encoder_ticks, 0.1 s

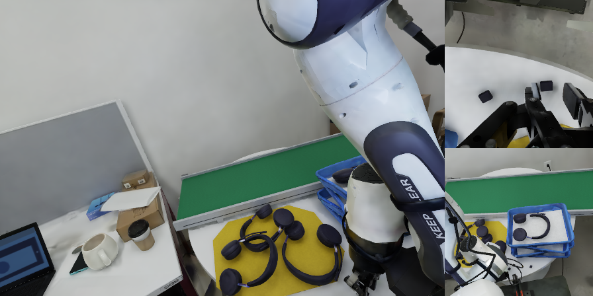R joints 29 43 -29 -162 -43 208 36, 271 27 29, 0 0 -100, -18 98 0, 33. Camera 58 315 599, 90 -17 -40, -28 -93 -24
2379,2537,1723,208,1564,4416,2462,33

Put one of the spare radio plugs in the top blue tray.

2380,2571,1725,223,1573,4436,2453,32
